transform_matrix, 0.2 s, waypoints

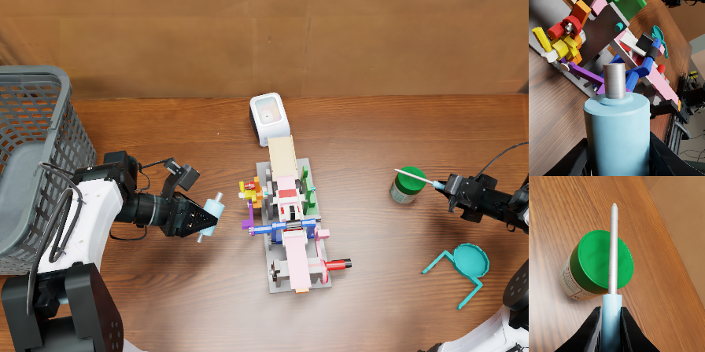R 397 -374 107, 65 53 -55, 76 -36 54, 13. L 302 154 180, 6 -83 -55, -59 -48 65, 38. Camera 20 36 866, 48 0 -88, -2 -100 -1
right matrix: -0.090 0.758 0.646 0.397 0.767 -0.361 0.530 -0.374 0.635 0.543 -0.549 0.107; gripper: 0.013
left matrix: 0.805 -0.590 0.064 0.302 -0.283 -0.476 -0.833 0.154 0.522 0.652 -0.550 0.180; gripper: 0.038

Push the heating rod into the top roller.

right matrix: -0.269 0.709 0.652 0.407 0.774 -0.245 0.585 -0.343 0.574 0.662 -0.483 0.135; gripper: 0.000
left matrix: 0.804 -0.591 0.063 0.302 -0.283 -0.474 -0.834 0.154 0.522 0.653 -0.549 0.180; gripper: 0.028
